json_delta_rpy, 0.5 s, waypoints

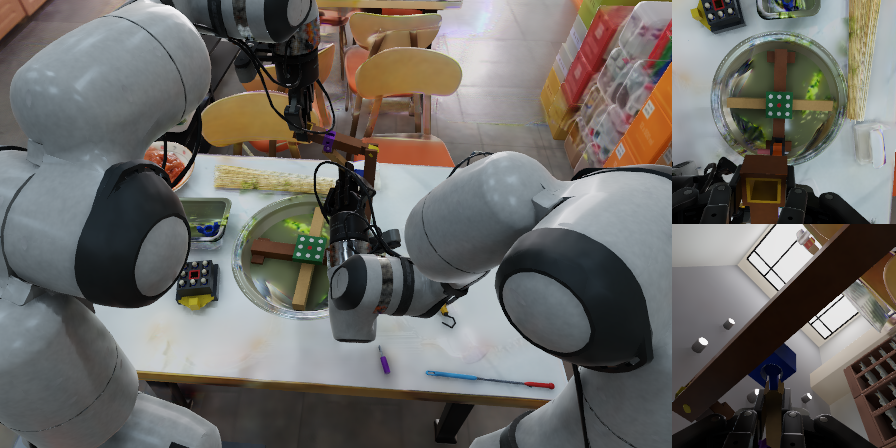R 545 30 312, 97 11 22, 8 71 -70, 16. L 560 115 401, -1 -4 -100, 100 -9 -1, 37. Camera -120 -2 952, 63 5 -78, 8 -100 0

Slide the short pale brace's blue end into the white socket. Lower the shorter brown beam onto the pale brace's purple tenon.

{"right": {"position": {"x": 0.1, "y": -0.2, "z": 0.0}, "rotation": {"roll": 0.1, "pitch": 0.0, "yaw": 0.1}, "grip": 0.00}, "left": {"position": {"x": -0.6, "y": 3.4, "z": -13.0}, "rotation": {"roll": -3.7, "pitch": 0.1, "yaw": 0.0}, "grip": 0.00}}
